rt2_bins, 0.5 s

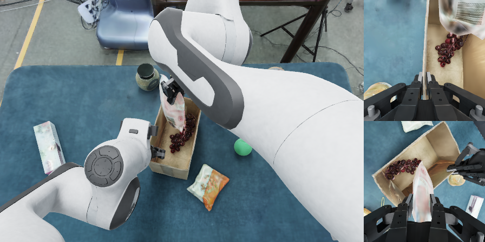R 578 11 264, -22 25 -94, -62 71 33, 27. L 456 93 149, 37 -9 -92, -14 -99 4, 5. Camera 248 -17 867, 39 2 -92, 3 -100 0

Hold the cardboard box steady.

0 128 128 160 128 128 128 174 128 128 128 128 128 128 255
